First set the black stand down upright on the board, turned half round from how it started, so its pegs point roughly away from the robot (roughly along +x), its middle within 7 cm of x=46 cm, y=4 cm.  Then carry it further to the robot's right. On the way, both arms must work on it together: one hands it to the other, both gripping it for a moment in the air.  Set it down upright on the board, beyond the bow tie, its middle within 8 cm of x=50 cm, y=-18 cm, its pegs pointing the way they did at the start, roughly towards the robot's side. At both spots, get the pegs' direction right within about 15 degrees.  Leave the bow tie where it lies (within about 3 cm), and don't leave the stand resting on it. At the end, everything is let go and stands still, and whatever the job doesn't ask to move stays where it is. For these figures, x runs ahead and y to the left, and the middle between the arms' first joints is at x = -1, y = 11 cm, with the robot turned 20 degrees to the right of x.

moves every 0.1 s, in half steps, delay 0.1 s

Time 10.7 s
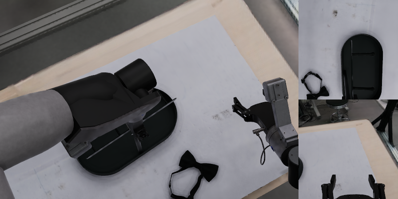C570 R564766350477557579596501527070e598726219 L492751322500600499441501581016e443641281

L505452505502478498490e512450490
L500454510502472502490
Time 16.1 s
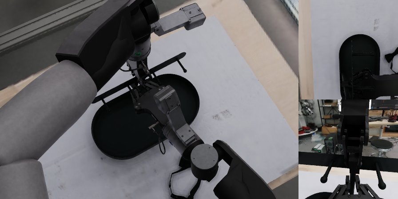C570 R491753355441518579580503559011e582729242 L495742352500600500549500413016e455650287

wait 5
L500500500500500500535
L500500500500500500535
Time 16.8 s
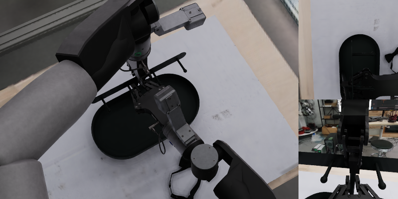C570 R492754355441518579580503559011e582729242 L495741352500600500549500413022e455650287

R498496500 L500486500500500500527
R494492499e512498512 L498472498500500500508
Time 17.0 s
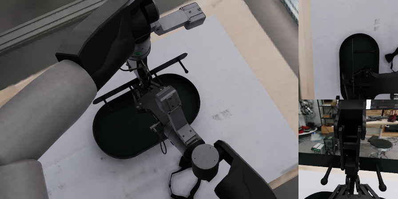C570 R492754356441518579581503559011e583729243 L495740352500600500550500413049e455649287

R499494504e517496517 L491450496
R506494509 L483438491
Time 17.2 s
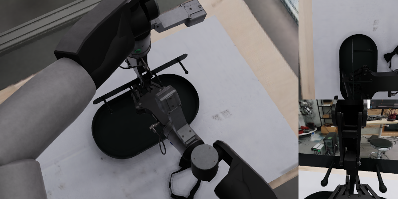C570 R492754355441518579580503559011e584729244 L495736352500600500550500413049e453646286

R524498525500498500490 L464442485
R534500535498496500490 L450456476e458446474
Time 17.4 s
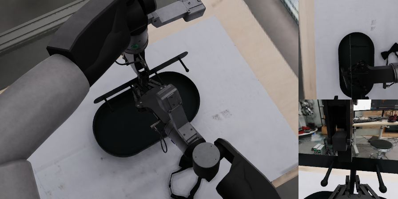C570 R493754357440518578579504561011e585728245 L492729351500600500549500413049e450641284

R553498553 L442478471e457456471
R560498562500496500490 L440490474
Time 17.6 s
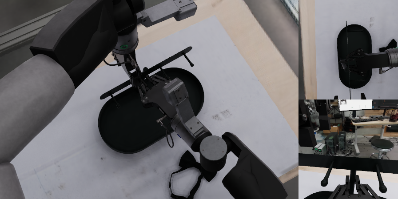C570 R498754361439519577579504562011e587727248 L487726348500600501550500413049e446637281

R567502567 L455502477
R570506570500498498490 L471506482
